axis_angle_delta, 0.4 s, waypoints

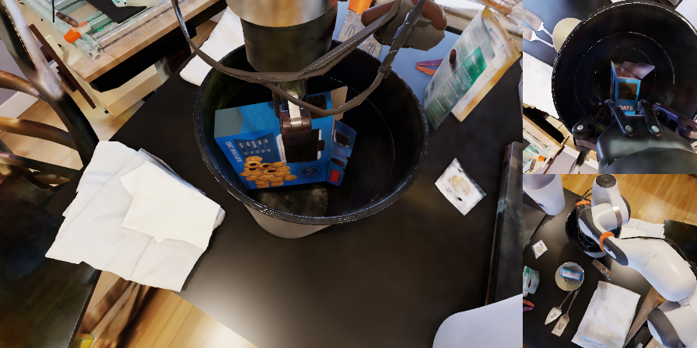R 694 -221 244, 8 12 -99, 72 -70 -3, 40. Camera 808 -414 537, -29 35 -89, 75 66 2

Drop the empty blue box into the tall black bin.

position: 0.3 0.2 -2.0; rotation: -0.36 -0.09 0.93 4.9; gripper: 0.1
